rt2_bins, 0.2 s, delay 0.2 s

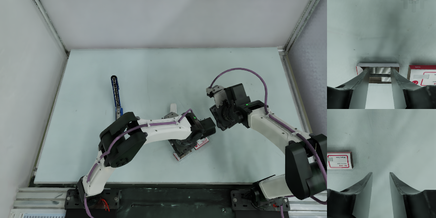R 289 -189 81, 43 29 -86, 58 -81 2, 29. L 199 -29 18, 27 23 -94, 59 -81 -2, 35. Camera -170 3 961, 51 4 -86, 2 -100 -4

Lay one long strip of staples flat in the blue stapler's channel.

0 128 128 128 128 128 128 169 128 128 137 128 128 128 169
